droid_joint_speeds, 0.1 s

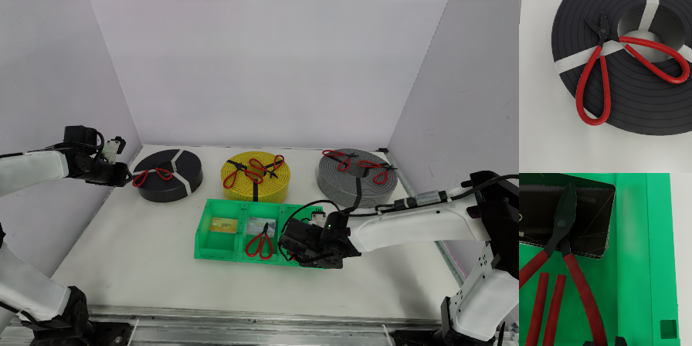R joints 67 100 57 -40 32 68, 208 -147 54, 53 -10 -84, -8 -99 7, 9. L joints 8 85 57 -22 8 9, 398 434 146, 65 -5 -76, -8 -100 -1, 31. Camera -170 7 662, 76 1 -65, 2 -100 1

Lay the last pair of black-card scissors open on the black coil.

[-0.01, -0.37, -0.01, 0.00, 0.01, 0.01, 1.00, -0.29, -0.20, 0.04, -0.36, 0.03, -0.49, 0.67]
